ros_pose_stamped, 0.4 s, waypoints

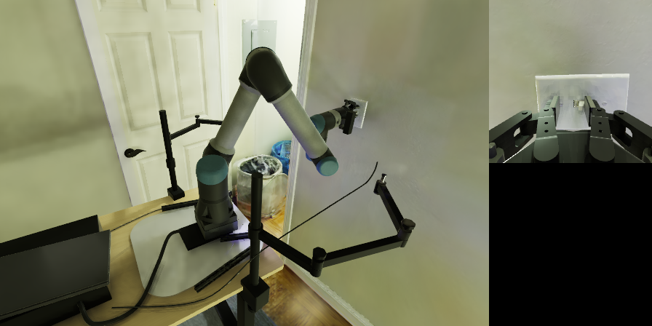R 5 678 324, -21 98 0, -1 -1 -100, 32. Camera 785 -245 687, -78 38 -49, 43 90 0
pose: {position: {x: 0.0052, y: 0.6776, z: 0.3239}, orientation: {x: -0.705, y: -0.071, z: 0.078, w: 0.702}}
gripper: {position: 0.0316}

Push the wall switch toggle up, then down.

pose: {position: {x: 0.0038, y: 0.6760, z: 0.3298}, orientation: {x: -0.702, y: -0.071, z: 0.077, w: 0.704}}
gripper: {position: 0.0315}
